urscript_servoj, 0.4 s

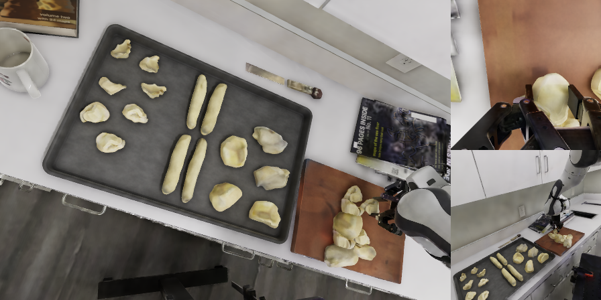R joints -44 30 -3 -117 -4 151 -110, 416 -456 72, 1 -9 -100, -91 40 -5, 42. Camera 449 200 724, 19 -32 -93, -7 -95 32
servoj([-0.7764, 0.5311, -0.0452, -2.0334, -0.0770, 2.6351, -1.9244])
rq_move(133)

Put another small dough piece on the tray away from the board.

servoj([-0.7715, 0.4196, -0.0434, -2.0602, -0.0743, 2.5352, -1.9268])
rq_move(251)
